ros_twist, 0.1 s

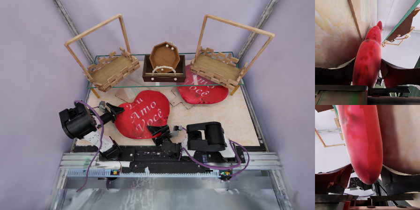R 131 112 57, 82 53 -21, -19 -9 -98, 86. L 251 288 60, 70 -67 -25, 18 -18 97, 73. Camera -135 38 863, 48 4 -88, 2 -100 -4

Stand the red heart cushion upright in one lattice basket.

right_twist: {linear: {x: -0.093, y: -0.063, z: -0.002}, angular: {x: -0.24, y: 0.09, z: 0.32}}
right_gripper: {position: 0.089}
left_twist: {linear: {x: 0.009, y: 0.002, z: -0.004}, angular: {x: 0.13, y: -0.02, z: 0.08}}
left_gripper: {position: 0.033}
